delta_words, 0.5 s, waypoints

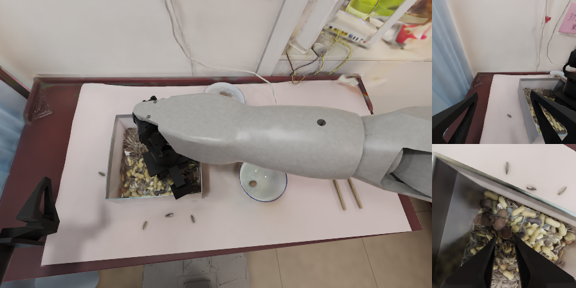R -63 536 136, 10 98 -18, -89 1 -46, 32. L -296 358 61, -7 14 99, 100 0 7, 89. Camera 603, 9 92 38, 100 -10 0

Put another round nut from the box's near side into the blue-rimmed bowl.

R right 2 down 22 near 2 tipaway 0 open 1 L right 0 tipaway 0 close 1
